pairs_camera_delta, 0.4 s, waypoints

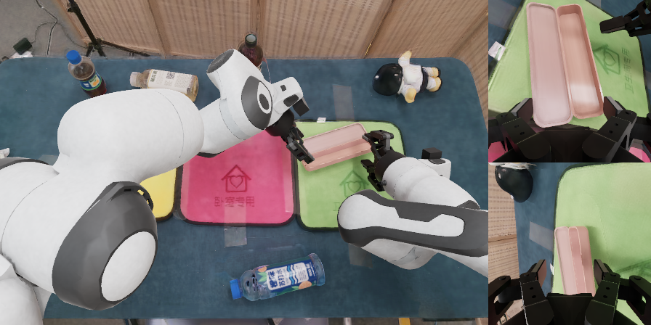R 300 -30 827, -12 -38 92, 9 92 39, 58. L 155 -38 868, 62 50 61, 16 68 -71, 85. Camera 836, 1 -36 -93

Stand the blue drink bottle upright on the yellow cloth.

R: position x=+11 y=+38 z=-68 rotation rx=-9.6 ry=+4.6 rz=-1.7 grip=+1 | L: position x=-35 y=-1 z=-32 rotation rx=+6.6 ry=-0.9 rz=+0.9 grip=+1
